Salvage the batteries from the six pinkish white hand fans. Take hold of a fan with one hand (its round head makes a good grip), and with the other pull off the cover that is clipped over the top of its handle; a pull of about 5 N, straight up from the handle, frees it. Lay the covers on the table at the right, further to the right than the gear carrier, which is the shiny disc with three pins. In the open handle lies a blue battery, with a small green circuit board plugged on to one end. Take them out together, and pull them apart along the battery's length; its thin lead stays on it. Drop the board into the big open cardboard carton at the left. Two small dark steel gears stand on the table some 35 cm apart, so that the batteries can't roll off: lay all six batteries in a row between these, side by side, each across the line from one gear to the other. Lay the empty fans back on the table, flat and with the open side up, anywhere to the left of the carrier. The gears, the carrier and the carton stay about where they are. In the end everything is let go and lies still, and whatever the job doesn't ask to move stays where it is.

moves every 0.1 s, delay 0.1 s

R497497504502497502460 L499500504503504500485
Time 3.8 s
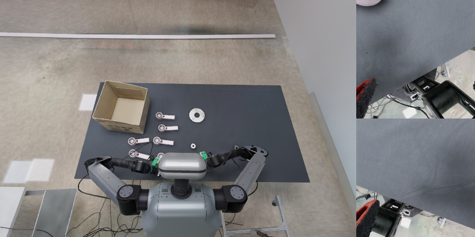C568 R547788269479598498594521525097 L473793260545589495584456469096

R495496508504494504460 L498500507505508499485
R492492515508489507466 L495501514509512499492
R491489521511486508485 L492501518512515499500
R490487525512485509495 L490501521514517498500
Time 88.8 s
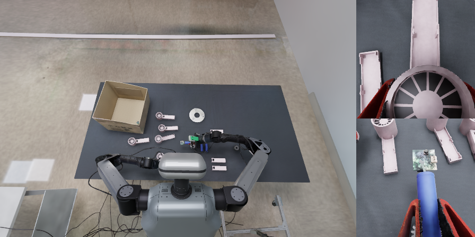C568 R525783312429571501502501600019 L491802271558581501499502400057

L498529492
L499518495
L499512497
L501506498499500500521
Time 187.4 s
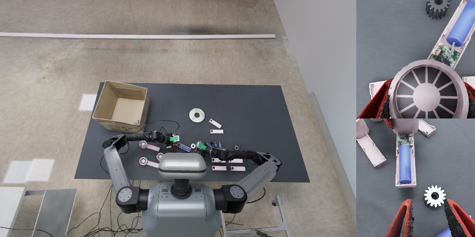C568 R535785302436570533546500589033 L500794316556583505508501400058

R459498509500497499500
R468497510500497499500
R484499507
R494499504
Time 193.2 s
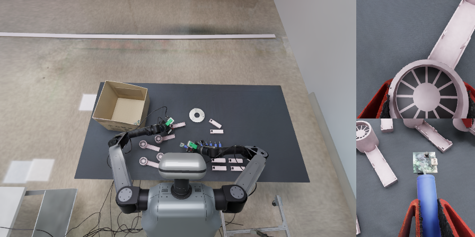C568 R523786303436571529542500591019 L489806353540582541570502428058

L502512498
L502507500500500499521
L501504500500500500521
L500502500500500500516
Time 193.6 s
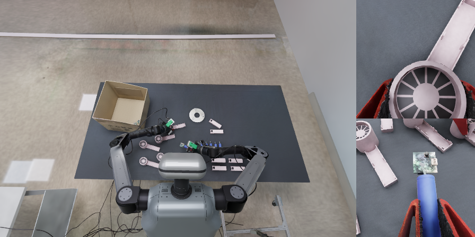C568 R523786303436571529542500591019 L490808353540582541570501428068

hold
L499502500
L499502500
L499502501
hold
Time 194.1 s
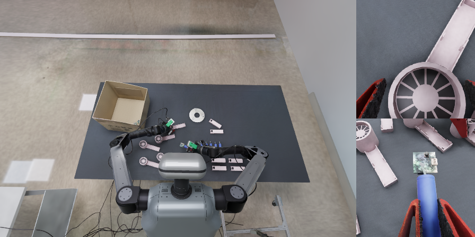C568 R523786303436571529542500591019 L490809353540582541570502428077

hold
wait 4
L500488500
L500477500
L500462500500505499500
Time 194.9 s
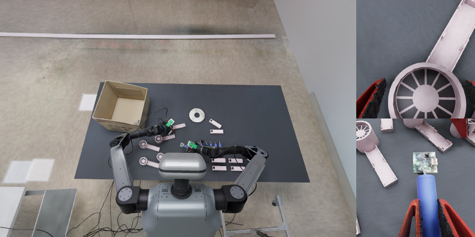C568 R523786303436571529542500591019 L491807352540582541569501428077

L498453501501509499500
L497454497502516498500
L500459491502522496500
L503470482501523495469
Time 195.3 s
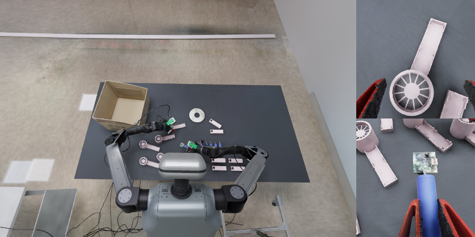C568 R523786303436571529542500591019 L494791348552581528549499413077

L505479476501523496469
L508487470501523496482
L510492468500523496500
L510494466500524496500
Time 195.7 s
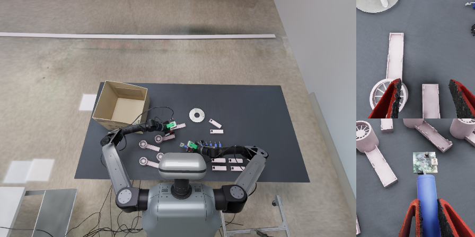C568 R523786303436571529542500591019 L497786337562577511519499402046

L511495466500524496500
L511495466499523496500
L511497466498523497500
L512497470499520497500
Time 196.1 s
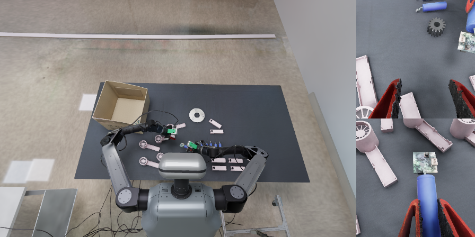C568 R523786303436571529542500591019 L501784324567573489483500401046

L511497475499517497500
L508498480499513498500
L506499485499509499500
L503500491499505500500
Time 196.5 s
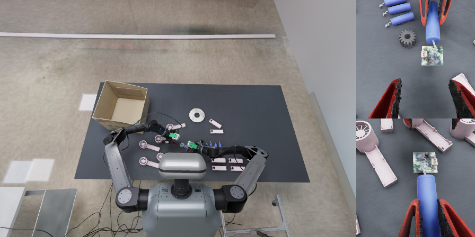C568 R523786303436571529542500591019 L505783315565571474461501408046

L501500496
hold
hold
hold
hold
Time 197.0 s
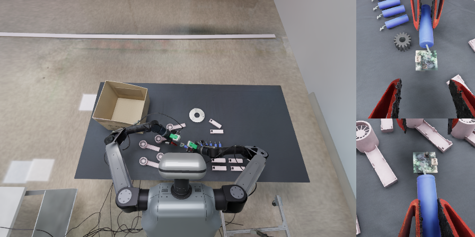C568 R523786303436571529542500591019 L505783313565571471459501409046

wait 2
L507505497
L514511493
L521515489
L524516486
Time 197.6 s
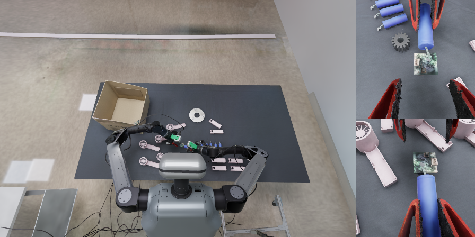C568 R523786303436571529542500591019 L508785312564571471459500409046

L521513488
L517510491
L510505496
L505502498
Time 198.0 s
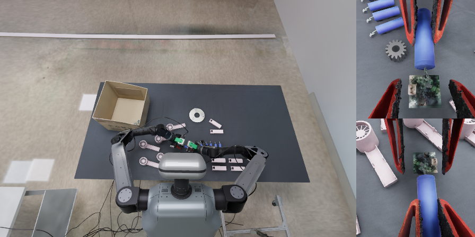C568 R523786303436571529542500591019 L514790308564571470458500409046

L502500500500500499460
L501500501500499500460
L501500501501499500469
L501500500500500500474
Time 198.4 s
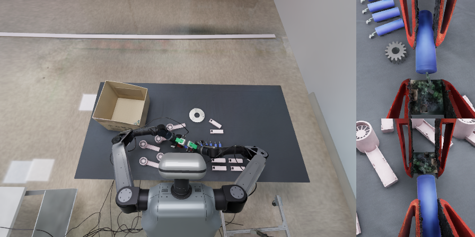C568 R523786303436571529542501591019 L515790308564571470458500409027

L500500500500500500474
L500500500500500500474
R503500499 L497500501
R505500498 L494500503
R508500497 L491500504
R509501497 L488501506
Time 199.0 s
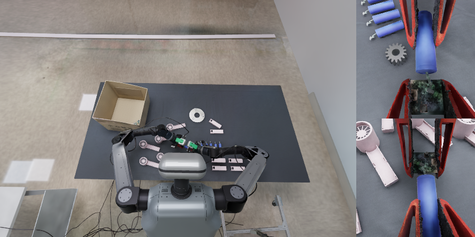C568 R523785303435570529542501591019 L515790307565570470458500409027

R511502497 L484502508
R512502498 L479504511
R515503498 L473505514501498503490
R517505498499502497490 L468506517502498503490
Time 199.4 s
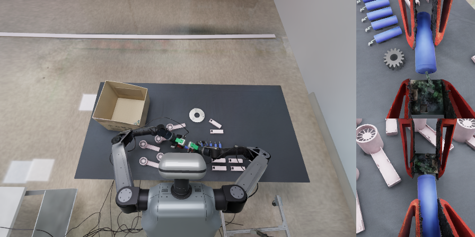C568 R524783302433568529540501592019 L516788306566567468456500410027

R517507500499502496490 L464507520502497504490
R512506501499502497490 L467506519501496504490
R501502499 L484500509
R500501498 L494499504
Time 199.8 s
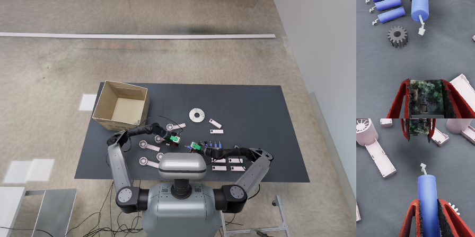C568 R528785302436571530542500591019 L505790312565570471458500409027

R499501498 L497499503
R499501498 L497499503
L497499503
L497499503
L497500502
L498500501
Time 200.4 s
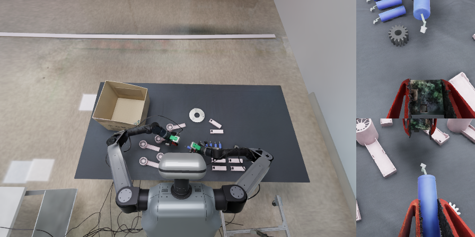C568 R528785302436571530542500591019 L505790312564571471458500409027

hold
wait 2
R511501501500505501490 L492492504500498500490
R521502503500509500490 L485483508500496499490
R541505505500516499490 L472470515500493499490
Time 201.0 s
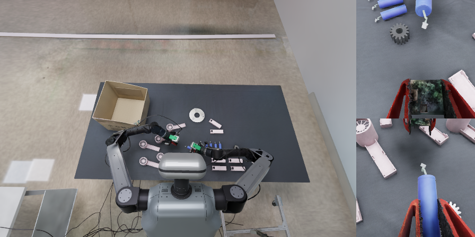C568 R530785301436570532545501589019 L503789313565571471460500408027

R552506507500521499490 L464461519500491498490
R564509507500525498490 L457453525502488498490
R568509508500526498490 L453450527502487499490
R569509506500526498490 L452449527502487499490
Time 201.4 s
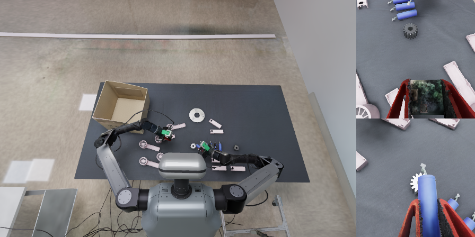C568 R548787304448570549569502572019 L490774320569569478471499404027

R569508506500527498490 L452449527502487498490
R568508505500526498490 L450451527502487498490
R568507506500526498490 L448454527502487499490
R569509506500526497490 L445459530501487499490
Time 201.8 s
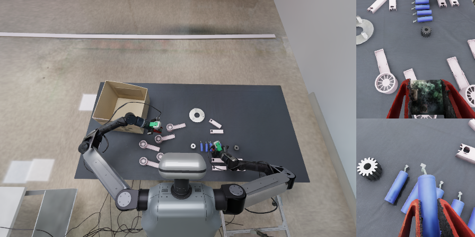C568 R576790306471570565593504537019 L471753330574566491489500401027

R570509507500526497490 L443463531501487498490
R557520505500524498490 L440471532501487498490
R546530504501522497490 L439477532501487498490
R523536501500514498490 L438485532501487498490
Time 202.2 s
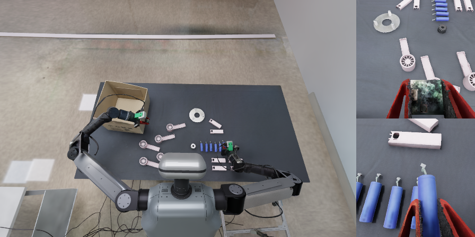C568 R597796308494571571600502506019 L452743341577564502502500400027

R506536500499506499490 L439491531501488498490
R500527500 L446498527500489498490
R500519500 L453501524499490499490
R501512501 L465503518499492499490
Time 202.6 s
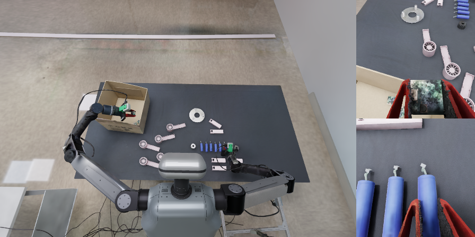C568 R601807308502571570600501497019 L429739353577562515518501402027

R501509501 L474503515500494499490
R501504502501500500514 L490504508499498499522
R502501502501500500509 L500504503499500500522
R502500501501500500506 L506503500499501500517
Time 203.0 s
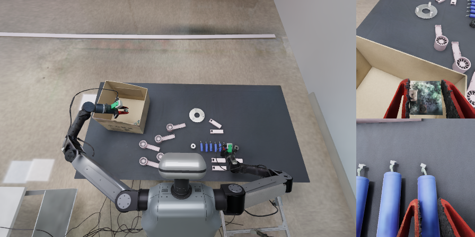C568 R601810308502571570600501497024 L418739358576561521526501403037

R502500501 L505503500
R502501501 L504503500
R502501501 L504503500
L503502500
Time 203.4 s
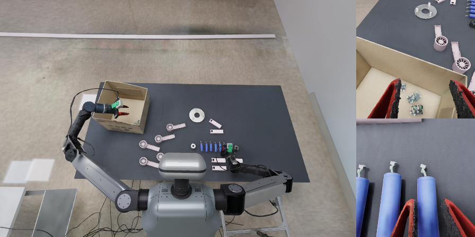C568 R601810308502571571600501497028 L419739358576561520525501403047

L502501500
hold
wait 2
R500489500 L503496500
R500478500 L505492500
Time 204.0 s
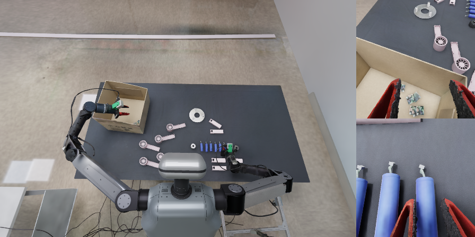C568 R601810308502571570600501497028 L420740358576561520525500403047

R505460499 L507489500
R511447500 L506488501
R523443499501501499540 L504491501
R533444497501501499540 L502495501
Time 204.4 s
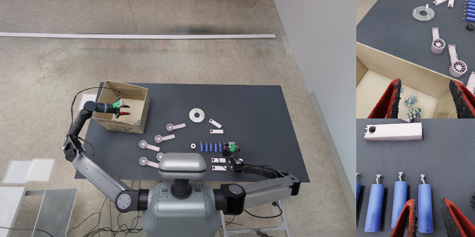C568 R602794307500572570600503498042 L422737358577561519525499403047

R539454495501502498540 L501497500
R541464495502502498529 L500497500
R532475495501501498517 L499497501
R527481496501502498506 L499497501
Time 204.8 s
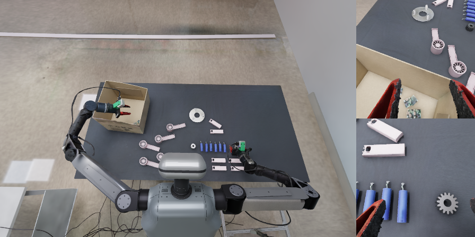C568 R613781305500571570600502498087 L422737358577561519524499403047

R515489498 L499498501
R508495499
R503498500
hold
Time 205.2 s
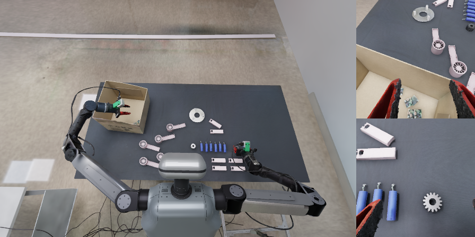C568 R618777304502571571600501496090 L422736358577561519524499403047

R502499500
hold
hold
hold
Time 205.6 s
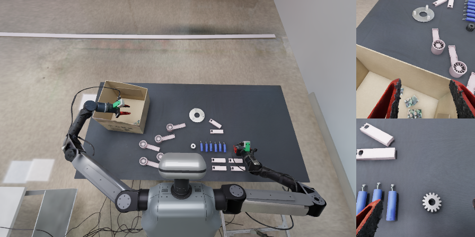C568 R618777304502571571600501496090 L422736358577561519524500403047

hold
hold
hold
hold
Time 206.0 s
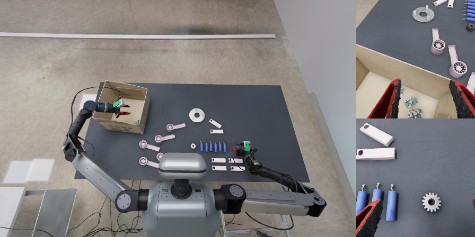C568 R618777304502571571600501496090 L422736358577561519524500403047

hold
hold
hold
hold
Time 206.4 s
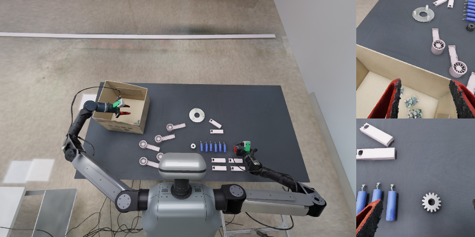C568 R618777304502571571600501496090 L422736358577561519524500403047

hold
hold
hold
hold
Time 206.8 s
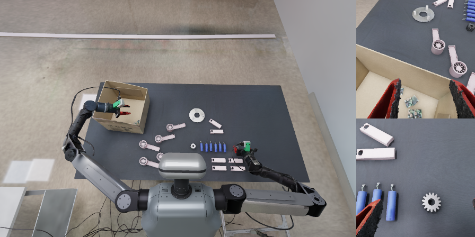C568 R618777304502571571600501496090 L422736358577561519524500403047

done
